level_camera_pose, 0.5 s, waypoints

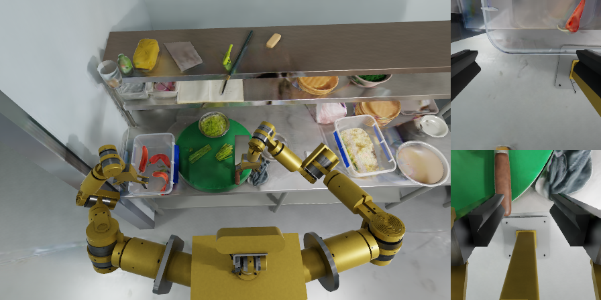R 87 1241 513, -4 99 12, 100 4 -1, 49. L -464 1238 435, -4 100 -3, 100 4 4, 91. Camera 1418, -1 89 46, 100 2 0
R522810378496599512600504499049 L384809359496600497600504504091

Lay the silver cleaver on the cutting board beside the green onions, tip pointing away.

done
